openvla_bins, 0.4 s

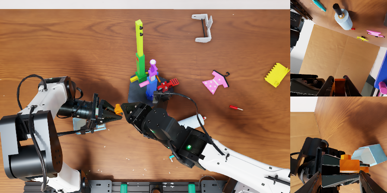R -52 42 740, -69 -35 63, 40 54 74, 39. L -87 61 791, 93 18 31, -5 -78 62, 10. Camera 909, 0 -33 -94

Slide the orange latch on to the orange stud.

122 125 133 128 128 127 110 128 128 128 128 128 128 0
